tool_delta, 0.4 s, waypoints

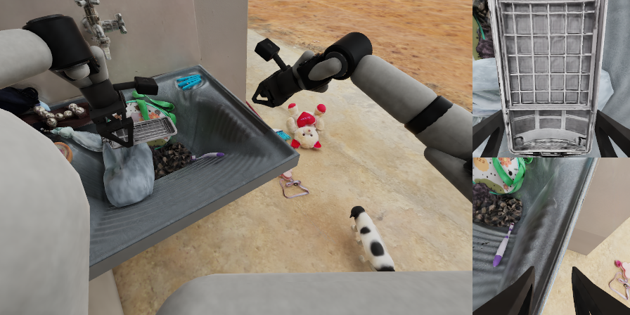R 59 337 549, -60 65 47, 62 0 79, 33. L -264 349 419, 9 99 4, 47 0 -88, 79. Base. Camera 420, -1 72 69, 100 1 0

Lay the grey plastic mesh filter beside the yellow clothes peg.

R500500500500500500501 L461529492500501504488 B500500500
